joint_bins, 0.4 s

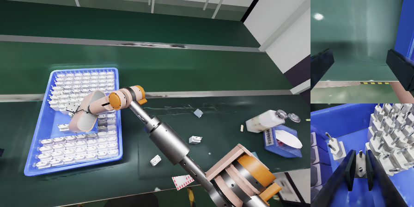R joints 157 -108 -136 -30 64 57 -43, 580 171 76, 21 67 -72, 95 -30 0, 13. L joints -115 -86 102 -111 -13 131 -19, 458 405 97, 3 -3 -100, 2 -100 3, 78. Camera 346 -63 572, 47 -17 -86, -13 -98 13

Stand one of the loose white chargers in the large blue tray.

128 128 122 130 133 125 127 93 128 128 128 128 128 128 128 255
